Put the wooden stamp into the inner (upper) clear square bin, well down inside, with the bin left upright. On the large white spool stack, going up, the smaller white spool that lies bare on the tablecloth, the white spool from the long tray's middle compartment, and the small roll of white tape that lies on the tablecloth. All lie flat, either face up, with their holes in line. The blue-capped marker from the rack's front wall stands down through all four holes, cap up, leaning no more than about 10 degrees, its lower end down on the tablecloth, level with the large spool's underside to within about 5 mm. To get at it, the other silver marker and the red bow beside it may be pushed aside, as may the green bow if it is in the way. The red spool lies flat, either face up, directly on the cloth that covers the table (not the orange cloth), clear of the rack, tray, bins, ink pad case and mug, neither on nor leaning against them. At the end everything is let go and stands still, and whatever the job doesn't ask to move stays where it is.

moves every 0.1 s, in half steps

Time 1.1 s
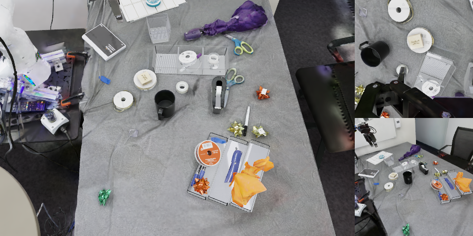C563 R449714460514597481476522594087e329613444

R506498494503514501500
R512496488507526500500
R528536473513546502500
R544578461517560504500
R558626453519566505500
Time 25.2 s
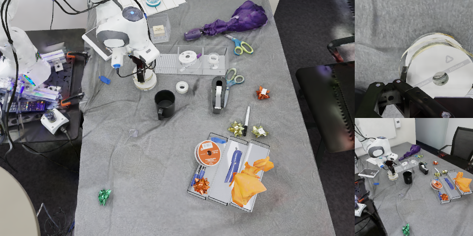C563 R465781443500600499500501600083e396625440

R512514504
R507508503
R503502501
hold
R498496501
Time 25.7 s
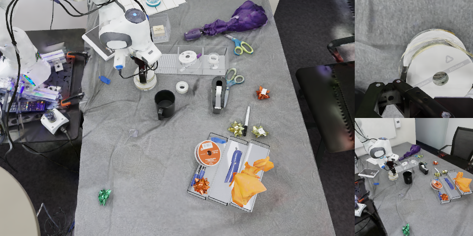C563 R467783444500600500499500600083e398627439

R497496499
R496496500
R496496500
R496496500
R496496500
R496496500
R496496500
R496506500
R496516500
R496522500
R496526500
R497530499
R499532498
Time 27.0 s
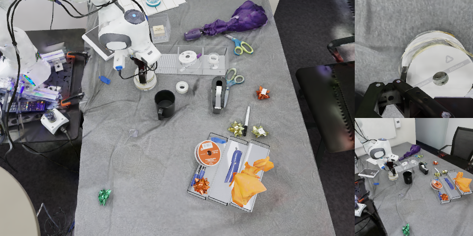C563 R466785444500600500499500600083e399627439

R501530497
R502528496
R504528495
R504524495
R506520494
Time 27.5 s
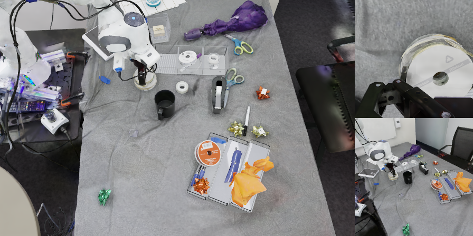C563 R465787444500600500499500600083e401629439

R507516496
R507514496
R509512495
R507512496
R508510498
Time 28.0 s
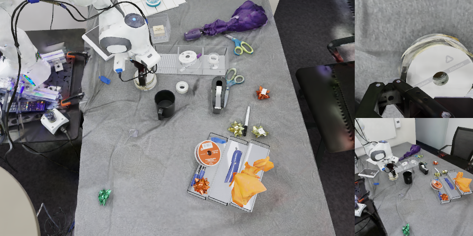C563 R466789444500600500499500600083e402630440

R504506500
hold
hold
hold
hold
hold
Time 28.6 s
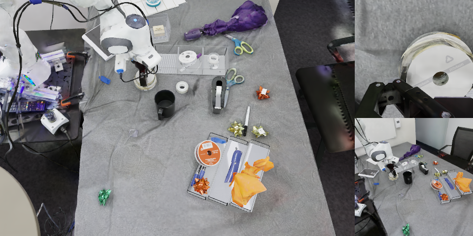C563 R466790444500600500500500600083e403631440

R497498499500500500514
R497498499500500500505
R497498499500500500505
hold
hold
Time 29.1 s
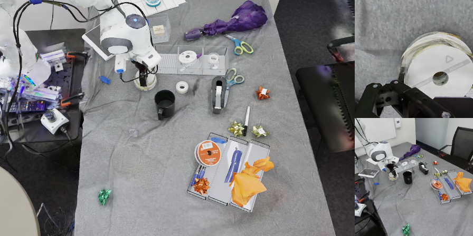C563 R466790444500600500500500600087e403630440

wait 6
R497484499
R497470499
R501454502501504502500
R503442505501508502500
R519434516502524503500
R535428530502540503500
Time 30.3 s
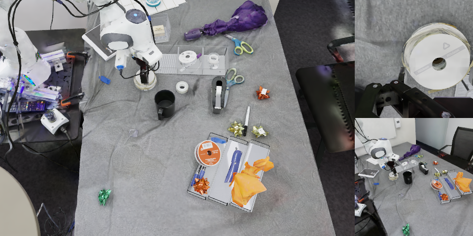C563 R469783444502600499506501600087e399627440

R571430555503548505500
R604436577503552505500
R628448590503550505500
R641460592503550505500
R647476590504550507500
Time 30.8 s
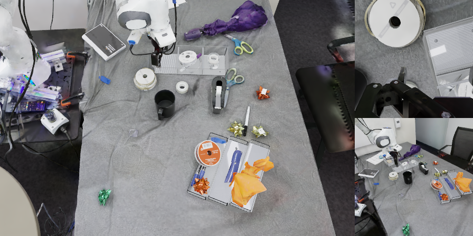C563 R488769456503600498535501594087e399627446

R652490587504550507500
R645510580504552507500
R636524576504554507500
R602544559505550509500
R572556545505546509500
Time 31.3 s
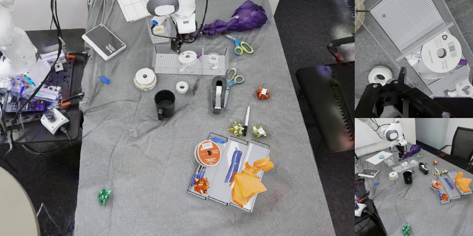C563 R511767468503600498563500578087e409637452

R543556528505534509500
R522552517504524507500
R510536513504514507500
R506522513504508507500
R504512514506506506500
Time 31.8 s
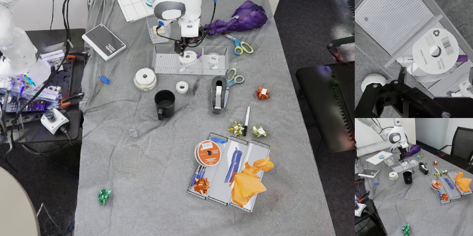C563 R514774469502600497572500570087e414644454

R502508515506504506500
R501508516506504506500
R498510515506502506500
R498510513503502505500
R500508507
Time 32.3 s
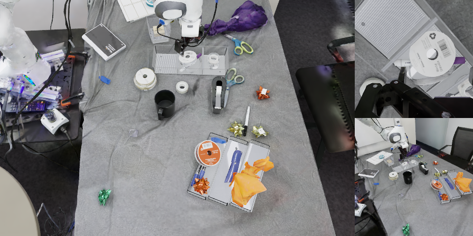C563 R514774471501600499573500568087e415645455

R500506504
hold
hold
hold
R499498498
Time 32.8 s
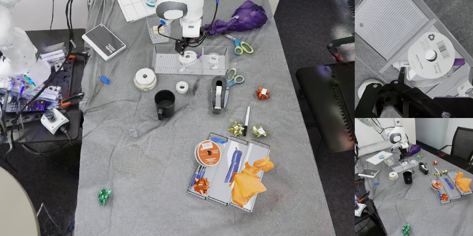C563 R515775471500600499573501568087e416646455

hold
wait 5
R499510498
R502524499
R502536499
R506546499
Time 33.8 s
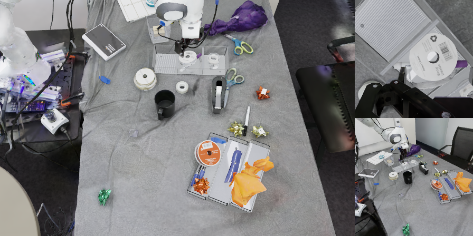C563 R514777471499600499573502568087e416647455

R509552499
R514552501
R516540499
R517536501
R517532501
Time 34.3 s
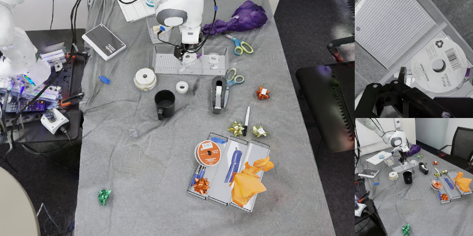C563 R513784471497600499573503569087e419650456

R517528501501500494500
R514524501
R513524502
R512526500
R509528499
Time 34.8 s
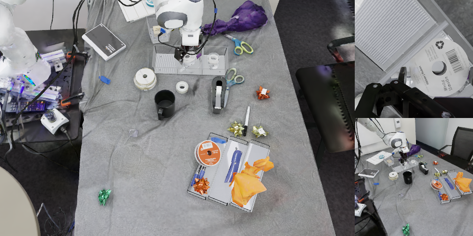C563 R513787471498600499573503569087e420652456

R507528500
R507524500
R510518501
R510512501
R510510501
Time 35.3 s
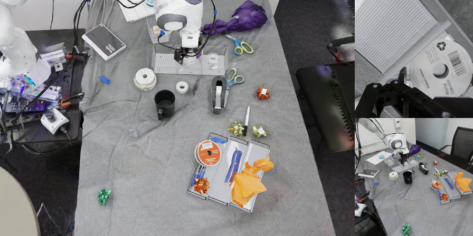C563 R513789471498600499573503569087e420654456

R510508501
R510508501
R510508501
R507506500
R504502500
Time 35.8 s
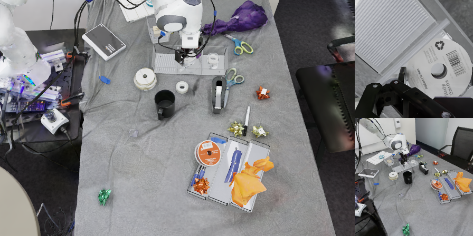C563 R514791471499600499573501569087e421654456

hold
hold
hold
hold
hold
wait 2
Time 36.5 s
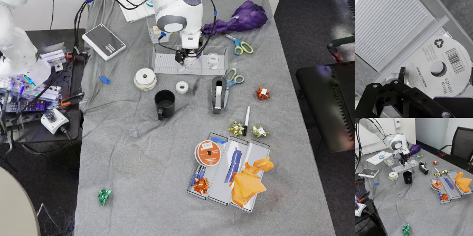C563 R515790470500600499573501568087e421654456

R497500502501500502482
R497500502501500502482
R497500502501500502485
R497500502501500502490
R497500502501500502490
R497500502501500502490
hold
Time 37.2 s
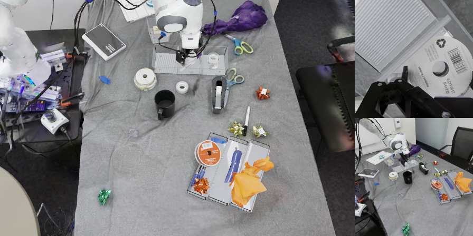C563 R515790470500600500573500568080e421654456

hold
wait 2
R501482497
R504464495
R506436494
R503412493
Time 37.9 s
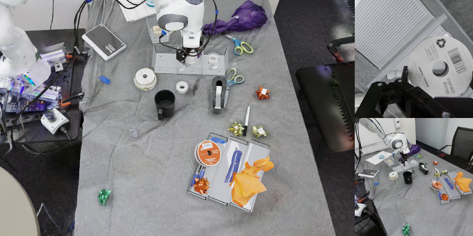C563 R516787471499600500573501568080e420653455

R495394491501492502490
R484388489502484503490
R443410469504464510490
R406434450505448516490
R366460428504446518490
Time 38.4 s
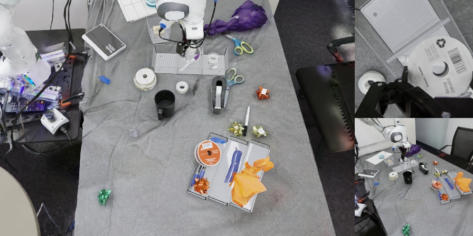C563 R513773469495600502562501579080e415645452

R342472414503448517490
R327478409502448515490
R320480409502446515490
R336490420502442515490
R354502428501438513490
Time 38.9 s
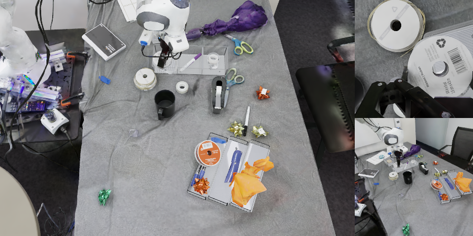C563 R487772454481598504532502595080e406633444

R395512447500444512490
R430520463501450509490
R462520476499464506490
R482520483498474504490
R491514485496484500490
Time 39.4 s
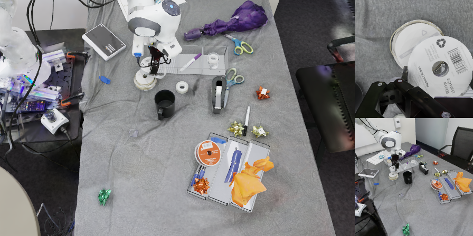C563 R474776449474596501503500600080e403631442

R495508484494490499490
R499504484494494499490
R501500483493496497490
R501500483493496497490
R501500483493498497490
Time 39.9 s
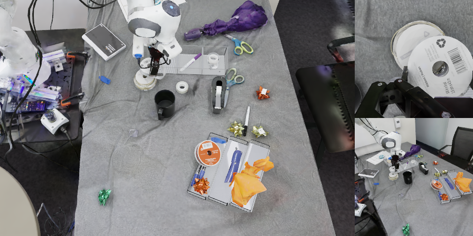C563 R473776449473596500500500600080e404631442

R502500487
R502500492
R502500496
hold
hold
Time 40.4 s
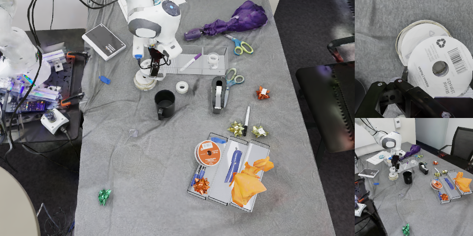C563 R473777447474596498500502600080e404631441

hold
hold
hold
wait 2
R486504492
R474510485
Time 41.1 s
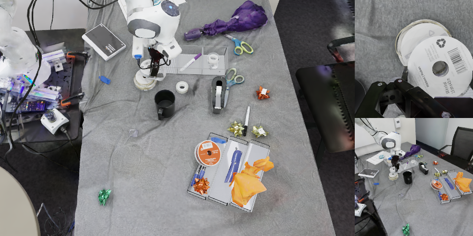C563 R473777447474597498500502600080e404631441

R474510485
R474512481
R477512479
R480512479
R483510480
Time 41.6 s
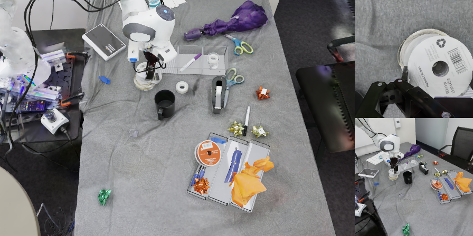C563 R469780446474597498501502600080e403631441

R488510484
R493514485
R494516487
R494522487
R494526487
R494526487
R494526487
R494526487
R494526487
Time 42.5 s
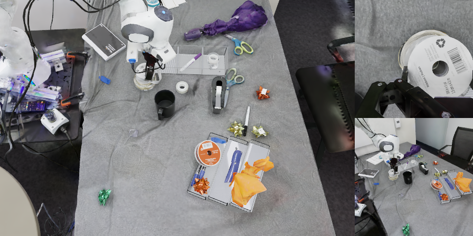C563 R468781445475597498501502600080e403631440

R494526487
R494526487
R494526487
R494524487
R494524487
R494524487
R494524487
R497522488
R499518491
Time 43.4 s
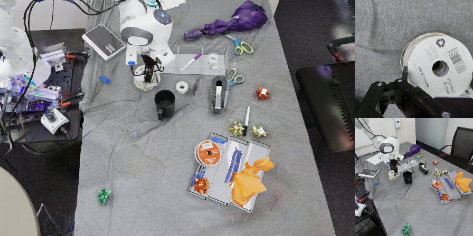C563 R467783444475597498501502600080e404632440

R505506497
R506500501
R506500501
R506500501
R506500501
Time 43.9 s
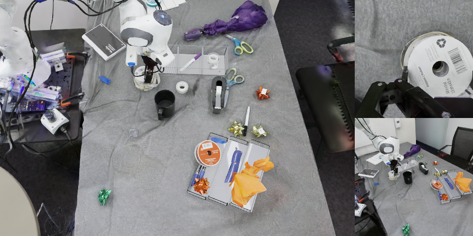C563 R467784444475597498500502600080e405632440

R506500501
R506500501
R506500501
R506500501
R506500501
R506500501
R506500501
R506500501
R506500501
R506500501
R506500501
R506500501
R506500501
R506500501
R506500501
R506500501
R506500501
R506500501
R506500501
R506500501
R506500501
R506498501
R506500501
R506500501
R506498501
R506500501
R506500501
R506498501
R506498501
R506500501
R506500501
R506498501
R506498501
R506498501
R506500501
R506498501
R506498501
R506500501
R506500501
R506500501
R506500501
R506500501
R506500501
R506498501
R507496503
R507496503
R507496503
R507496503
R507496503
R507496503
R504496502
R502496503
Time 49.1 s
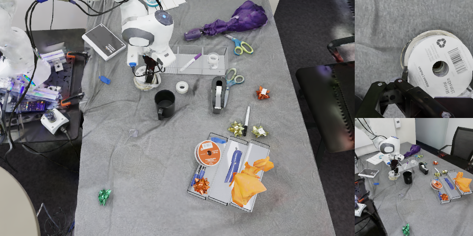C563 R468784443474597498500502600080e405632440

R499498503
R498498504
R498498504
R498496504
R498496504
R498496504
R497498502
R497498502
R497498502
R497498502501500502514
R497498502501500502508
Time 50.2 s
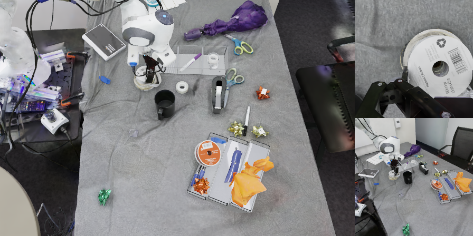C563 R468784444474597498499502600083e405632440

R496498500501500502508
R498498501
hold
hold
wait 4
R502482499
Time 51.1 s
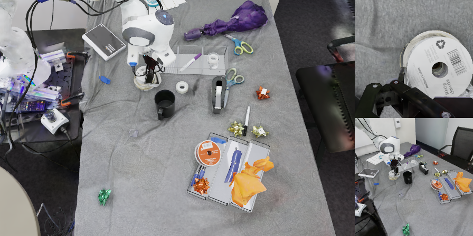C563 R468784444474596498499502600087e405632440

R500466500
R502452499499504498500
R502440499499506498500
R512448497496526493500
R522458494494546487500
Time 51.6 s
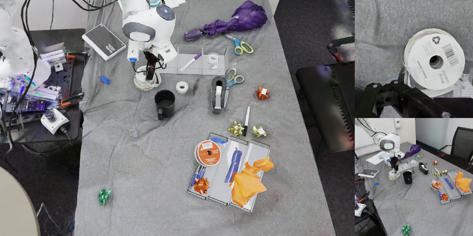C563 R469778444474597499502502600087e402630441

R549470484491566485500
R573478474490576483500
R609484463487582480500
R635488459486584478500
R641502462486586478500
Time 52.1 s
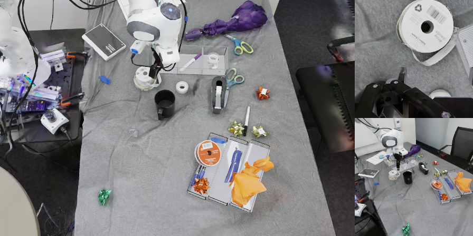C563 R485770439485599503550505587087e402630440

R637514467487586480500
R617528473488584481500
R599536477488580481500
R577546481488564484500
R561552484490550487500
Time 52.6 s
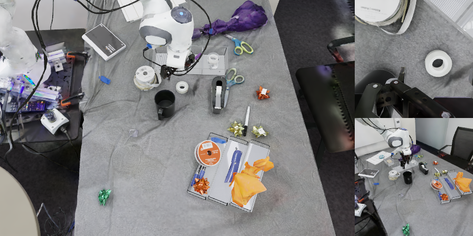C563 R502772436496600502584502555087e409636442

R541552486492532491500
R530550488495520491500
R521538489496512493500
R515526491497508495500
R513514490497506495500
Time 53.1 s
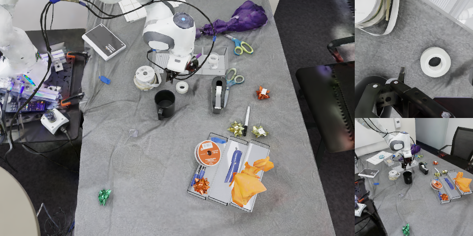C563 R505778435498600502588501547087e413641443

R511508491497506495500
R511508491497506495500
R509508492495506496500
R507510493496504498500
R504508495
